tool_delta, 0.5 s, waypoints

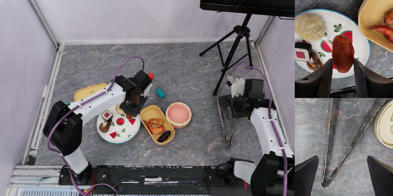R 343 871 418, -5 87 50, 98 -7 21, 84. L -99 876 425, 2 97 24, 85 11 -51, 33. Camera 969, -3 87 49, 100 3 0

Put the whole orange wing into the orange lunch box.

R500500500 L548540500489507577467
